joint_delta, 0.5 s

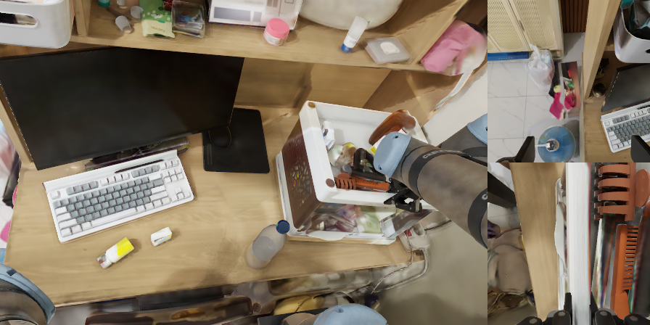R joints -116 -87 -133 -46 92 -109, 301 -591 286, 8 -1 -100, 99 -12 8, 16. L joints -44 -53 -111 -85 70 41, 373 368 627, 49 2 -87, 2 -100 -1, 88. Camera -7 10 947, 51 -29 -81, -16 -96 24

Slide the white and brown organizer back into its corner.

R544377629494495543484
